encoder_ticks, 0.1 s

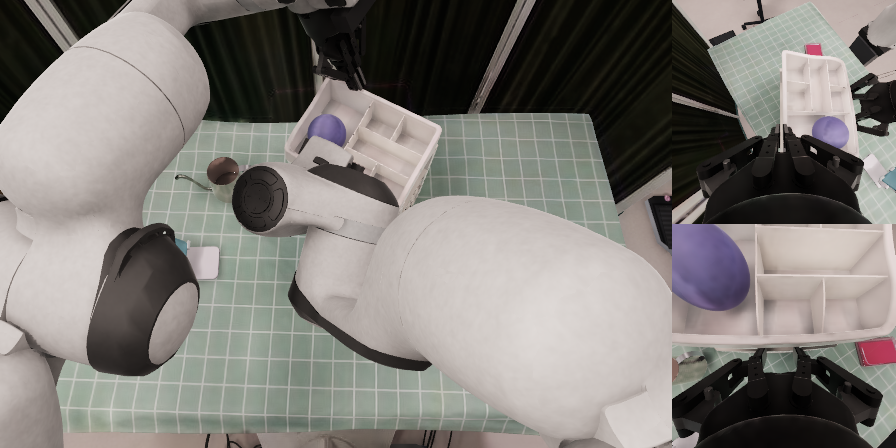R joints 2 8 22 -138 -56 149 57, 503 -63 148, 39 -24 -89, -51 -86 1, 42. L joints -18 46 -2 -57 -23 99 60, 676 -94 260, -19 -37 -91, -87 50 -2, 5. Camera 175 -64 878, 37 0 -93, 1 -100 0
2072,2142,2297,482,1412,3746,2700,42,1841,2576,2022,1401,1782,3175,2729,5

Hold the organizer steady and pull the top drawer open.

2064,2146,2296,484,1410,3762,2686,42,1843,2595,2021,1414,1784,3161,2730,0
